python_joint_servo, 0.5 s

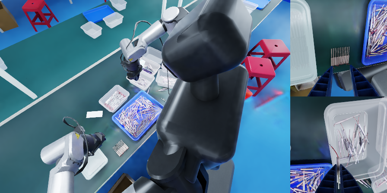R joints -79 -61 88 -90 94 -71 153, 382 -262 115, -2 -13 -99, -23 -96 13, 5. L joints -54 75 -59 -103 -83 -68 -114, 335 213 151, -6 -32 -94, -20 -92 33, 29. Camera 62 257 917, 22 -45 -86, -90 -44 0
right.servo_j([-1.376, -1.059, 1.528, -1.567, 1.646, -1.240, 2.667])
right.gripper.move(0.005)
left.servo_j([-0.941, 1.306, -1.029, -1.805, -1.452, -1.179, -1.985])
left.gripper.move(0.029)

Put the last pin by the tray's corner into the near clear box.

right.servo_j([-1.309, -1.287, 1.561, -1.840, 1.719, -1.159, 2.661])
right.gripper.move(0.000)
left.gripper.move(0.030)
